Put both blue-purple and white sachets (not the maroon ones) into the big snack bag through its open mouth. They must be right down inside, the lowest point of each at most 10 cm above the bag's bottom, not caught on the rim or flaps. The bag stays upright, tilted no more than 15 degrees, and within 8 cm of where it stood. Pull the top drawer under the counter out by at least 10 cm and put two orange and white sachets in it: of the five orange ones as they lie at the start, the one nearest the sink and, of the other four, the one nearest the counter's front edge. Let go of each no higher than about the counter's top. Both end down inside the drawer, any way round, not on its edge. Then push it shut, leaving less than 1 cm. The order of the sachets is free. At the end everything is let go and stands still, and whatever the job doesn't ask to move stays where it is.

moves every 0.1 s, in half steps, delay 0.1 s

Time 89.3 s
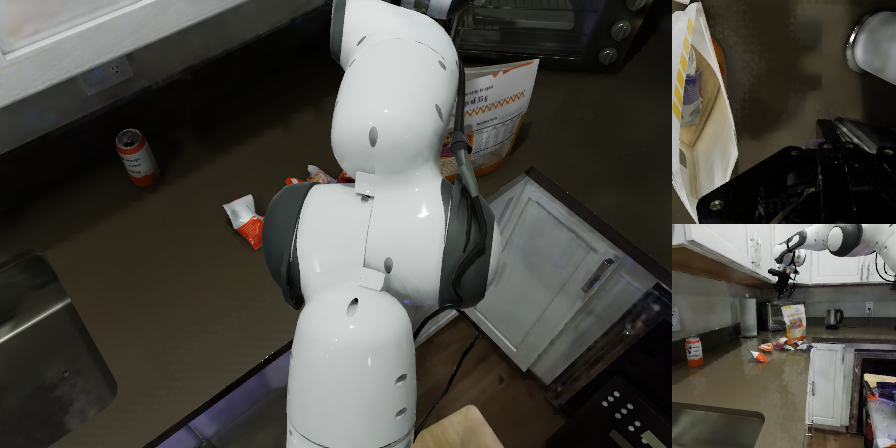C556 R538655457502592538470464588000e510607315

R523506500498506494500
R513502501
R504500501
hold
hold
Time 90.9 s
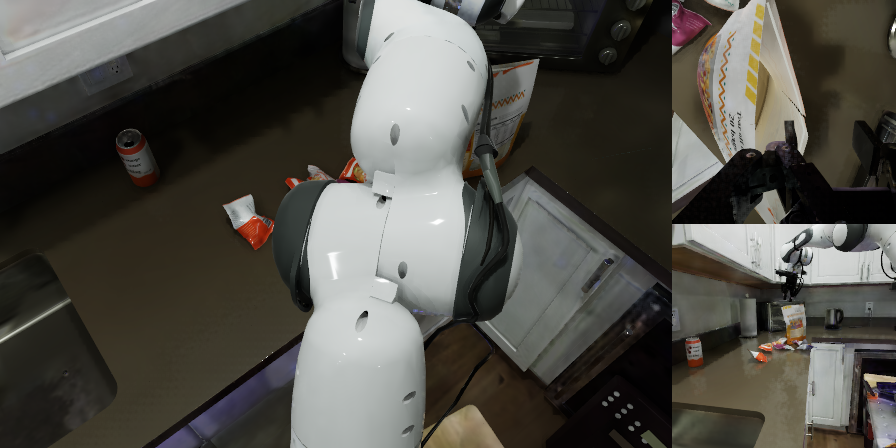C556 R546659444496596527485472595050e513602310

R471512375487514541534
R471512375487514541525
R470512380486514539516
R471518382486514539508
R472526385488514539500
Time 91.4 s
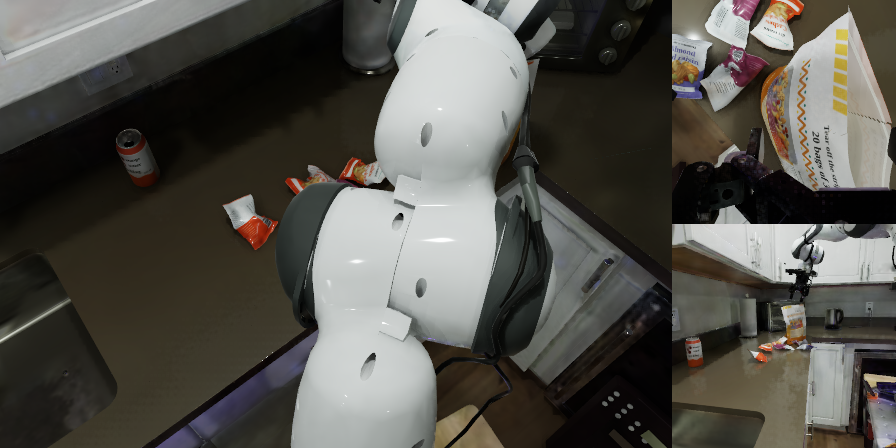C556 R546661425478596518498481598088e515593301

R473528397491514536500
R475540403491514534500
R475548405492512531500
R474546416494510529500
R476556422497510526500
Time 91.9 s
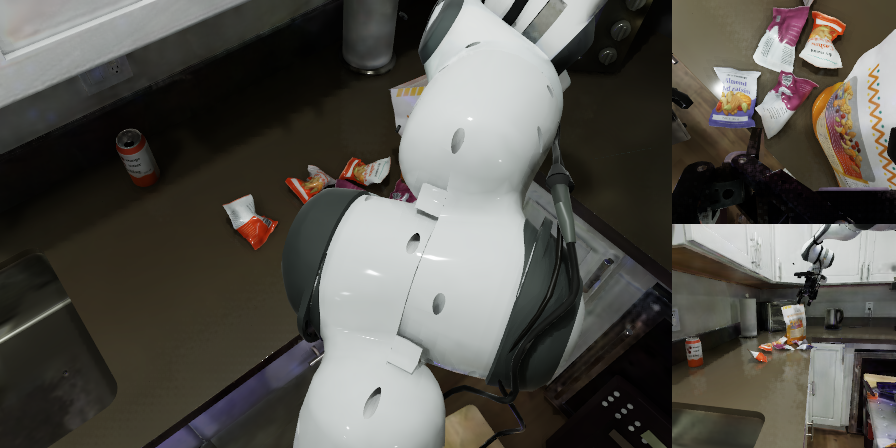C556 R546669410464592512509491599088e517589295

R475564428499508525500
R479566433500508523500
R481574441501508518500
R486580450504508515500
R486586456506508513500
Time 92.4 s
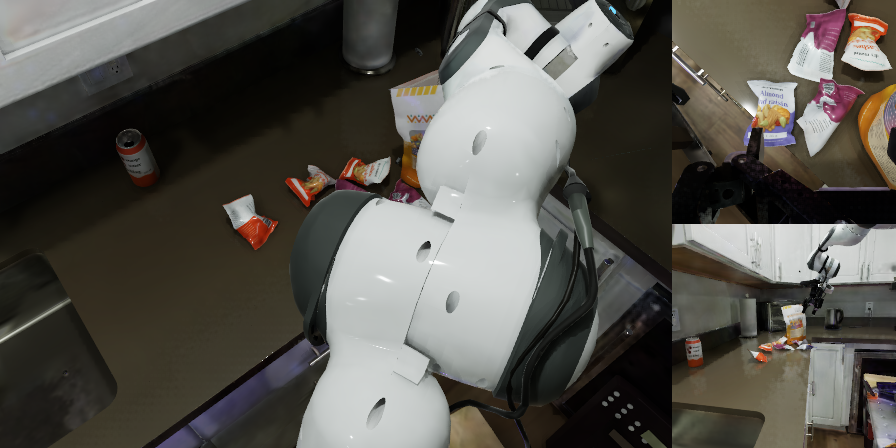C556 R544682399454588508514499599088e518588294

R489566468507506510500
R492570471507506510500
R493568475507506510500
R495570476507506509500
R496566478507506509500
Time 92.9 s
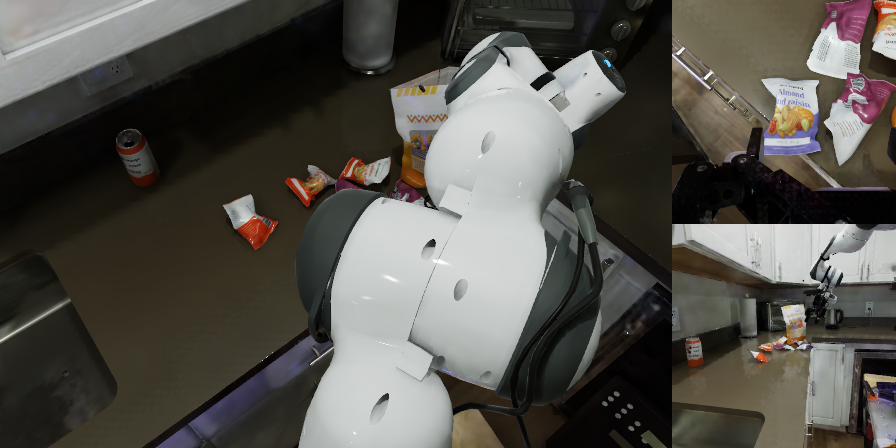C556 R543694394449586508517501599088e519589294

R495556483506506507500
R496546487506506507500
R495538489505506505500
R495530491507506504500
R495526491507506504500
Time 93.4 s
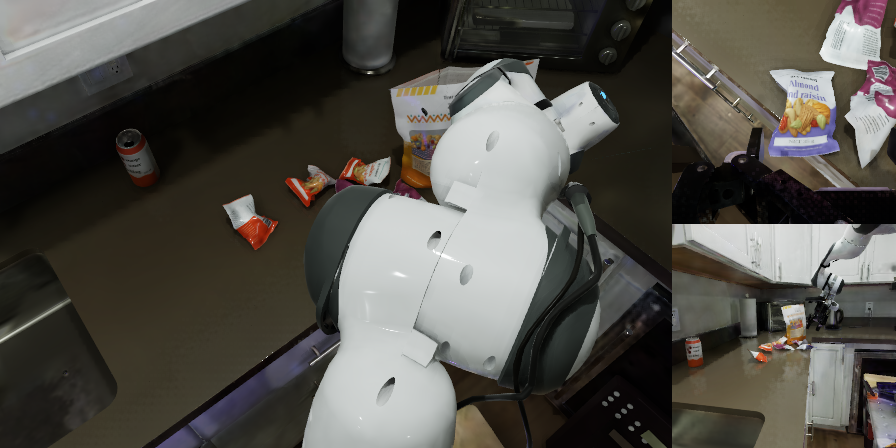C556 R543703391447584507518503598088e521591297

R495524491507504504500
R497524490507504504500
R497526490507504504500
R496522493507504504500
R496516495509504502500
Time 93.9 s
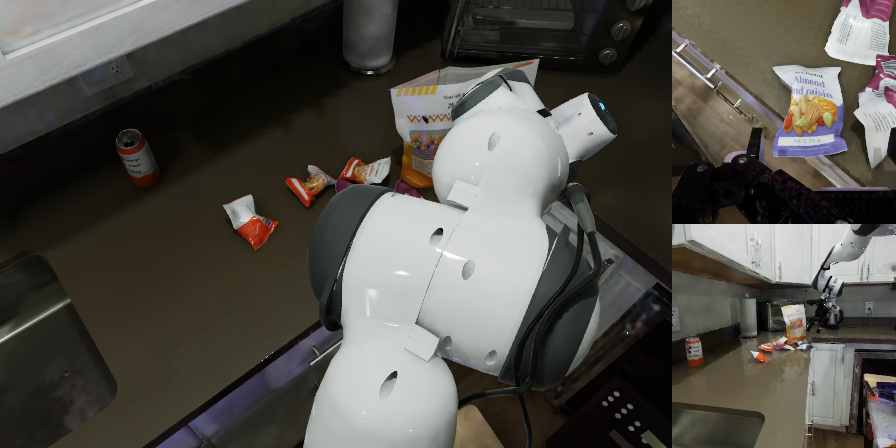C556 R543707390446584507519504598088e521592298

R495510497509504502500
R495508497509504502500
R495506497509504502500
R495506497509504502500
R494504493507504502500
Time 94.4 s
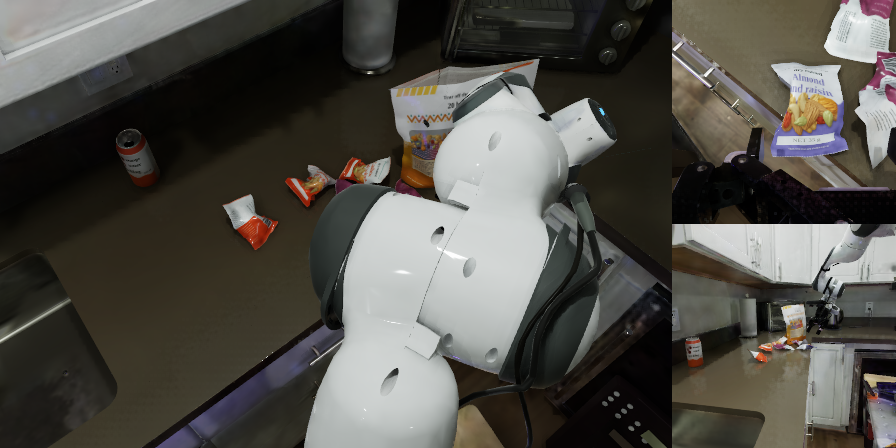C556 R543708390445583509519502598088e521592298

R494500493
R496494493
R497490497
R498490499
R498492501
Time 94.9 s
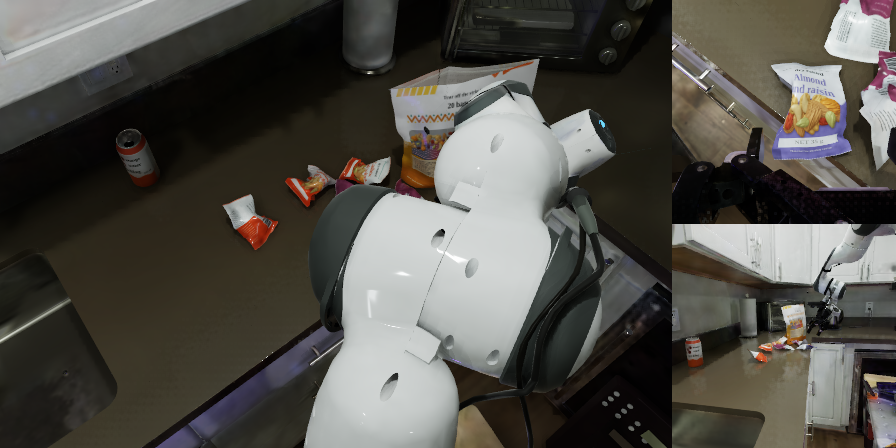C556 R543709390445583512521500598088e521591297

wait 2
R502504499
R502504499
R502504501
R502504501
R502504501
R502504501
R502504501
R501504502
R504510501500500506500
R506516500501500512500
R512528499505500526500
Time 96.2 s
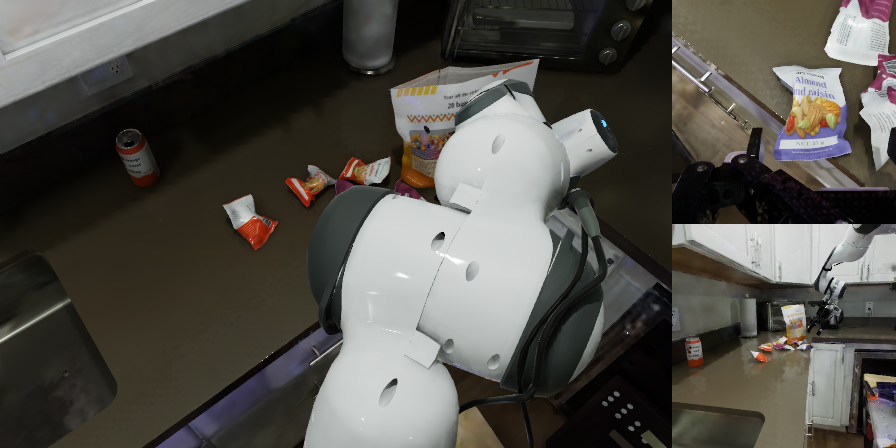C556 R543709389444582512521500598088e522591297

R516536499507498540500
R521542500509498547500
R526546505512496549500
R520548511510496543500
R509546516510496535500
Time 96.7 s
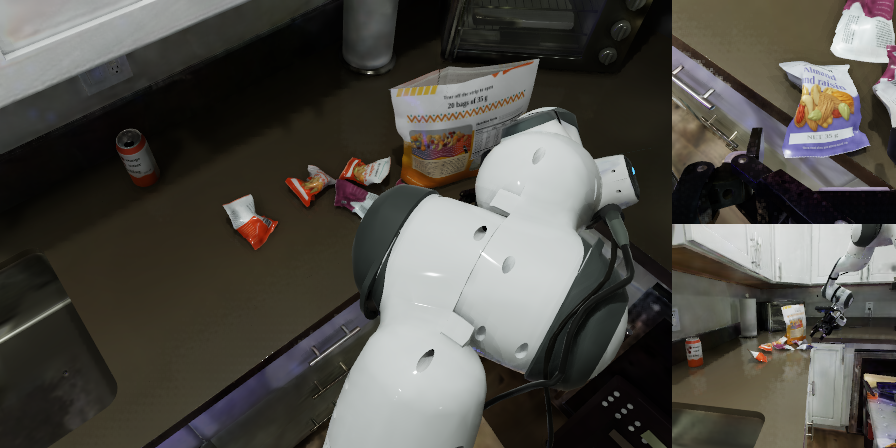C556 R546716386428567516523501597088e530598301

R501532518507496523500
R491524519504494513500
R486516518502494508500
R484512517502494506500
R487506514503496503500
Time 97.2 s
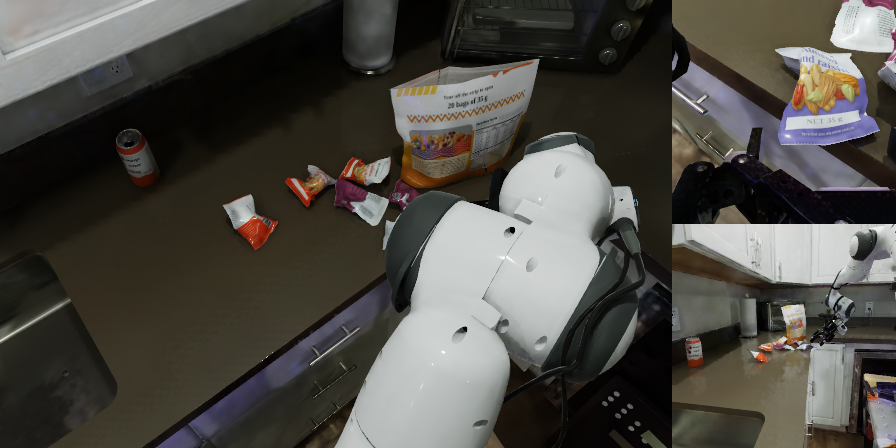C556 R546723387421558518523501597088e537607305

R491508511
R490510509
R488512510
R490512509
R490512509
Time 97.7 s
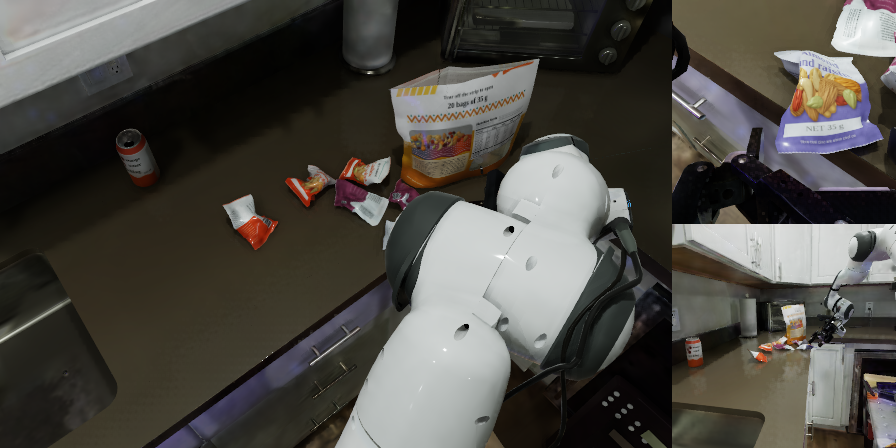C556 R544724388420557518522500598088e537608306

R492512508
R494510510500498500480
R496508509500498500480
R496506509501498498482
R498506509501498498492
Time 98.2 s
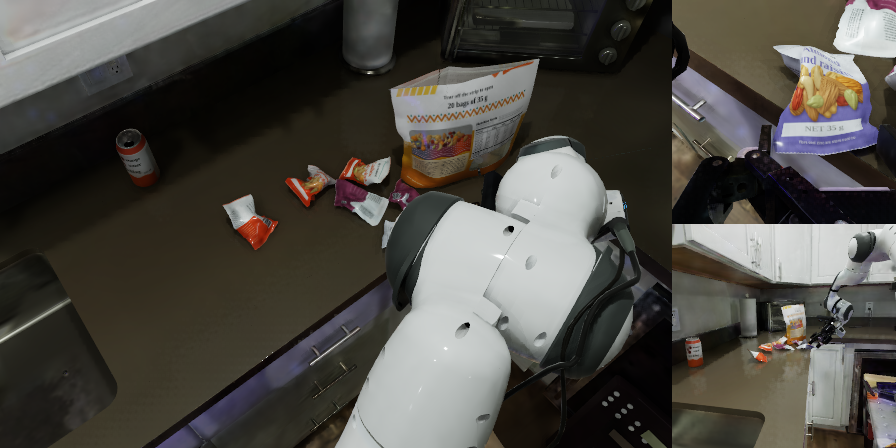C556 R543725388419557518522501598072e538608307

R498504509
R498504509
R500504506
R503504503
R504504499
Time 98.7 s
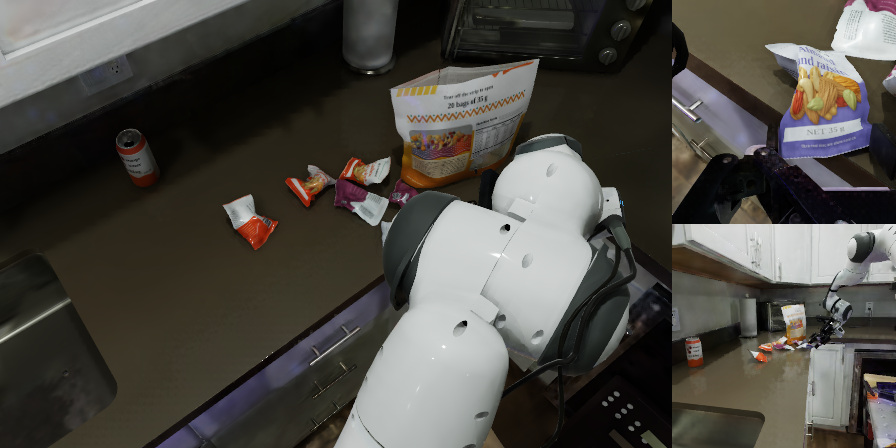C556 R542726389420557517521500598068e537609307

R506502498
R503500497
hold
hold
hold
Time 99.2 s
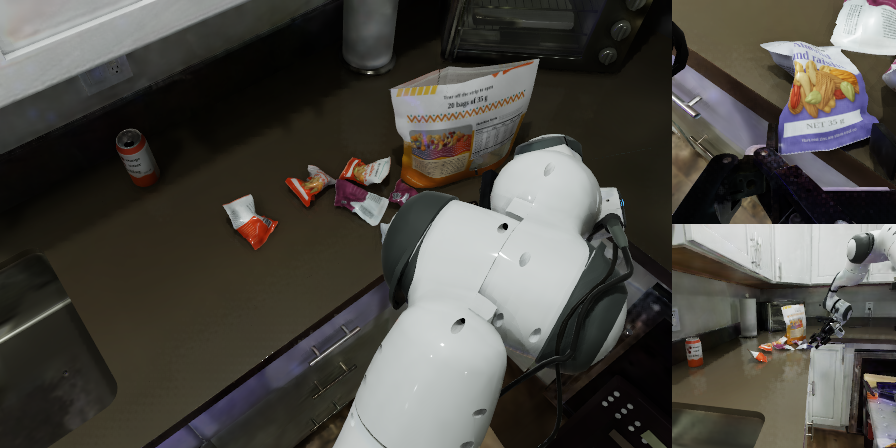C556 R543726389420558517521500598068e537609308

hold
hold
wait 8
R499496502501500502516
R500496506501500502516
R498496507501500502514
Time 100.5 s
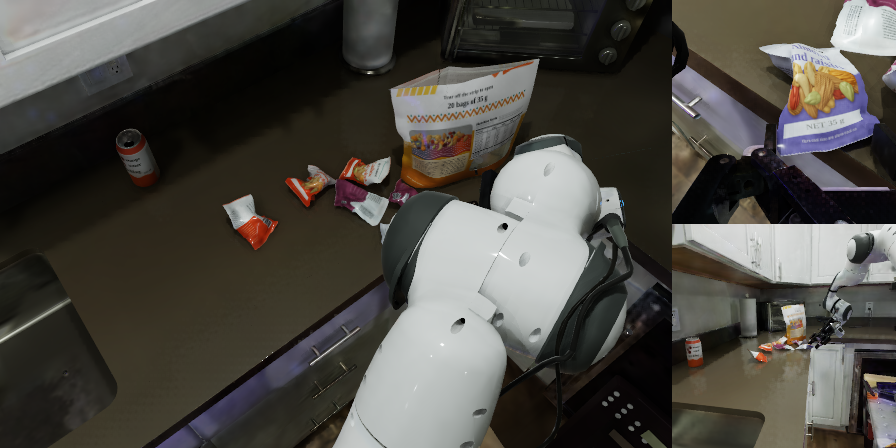C556 R542726390420557517521500598075e537609308

R494496508500500500505
R482498509498500501494
R470498511498500501494
R473498508498500501494
R473498506498500501491
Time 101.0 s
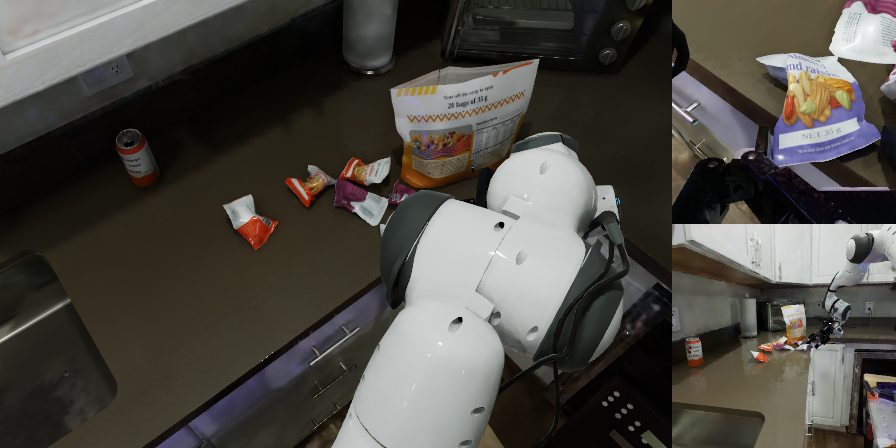C556 R540726391419557517520499598079e536609308

R474498505498502499493
R476498503498504499494
R476500503
R475500501
R475500501497504497500
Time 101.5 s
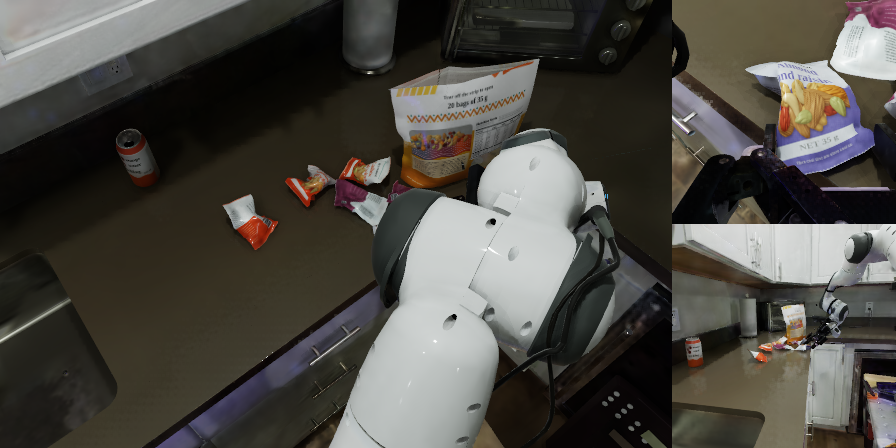C556 R536726392419556516519499598071e535609309

R475498501497504497500
R477498500497504497500
R484498501497506497460
R489498499497506497460
R493498498497506497460
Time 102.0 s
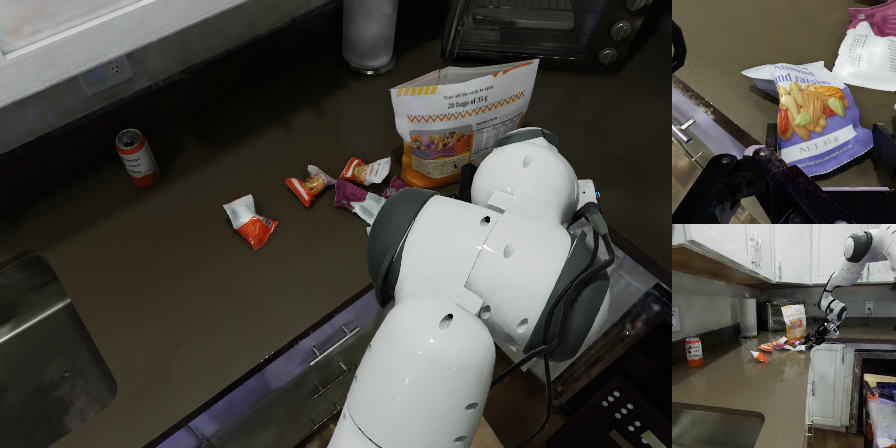C556 R533726393419556516518499598069e533609309

R495498497497506497460
R495498497497506497460
R495498497497506497490
R495498497
R497498497
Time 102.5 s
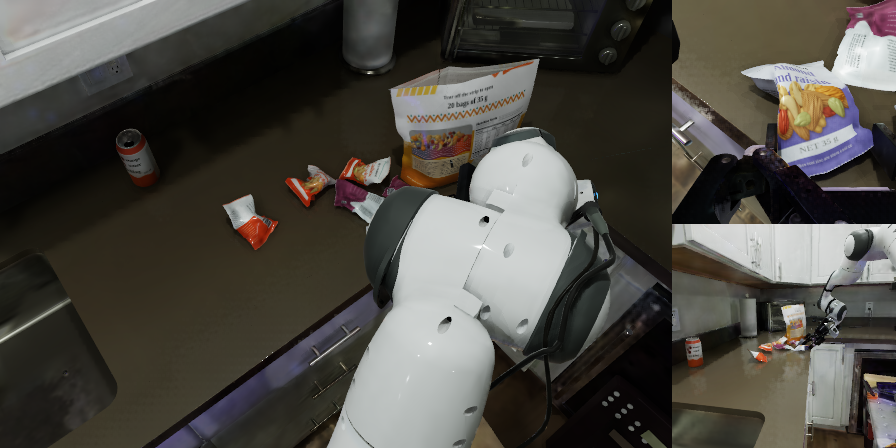C556 R532726393420557517520500598069e533607309

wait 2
R504500501
R505500503
R505500503
R505500503
R505500503
R504500501
R502500501
hold
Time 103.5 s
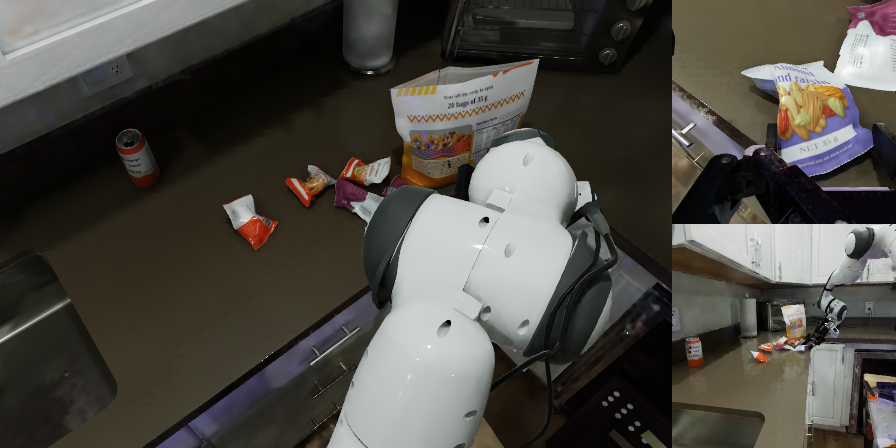C556 R532725392420558518522500598069e532606308

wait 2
R500498494
R500498485
R496498470
R491498455
R477498446
R463496444
R450496448
R441496454
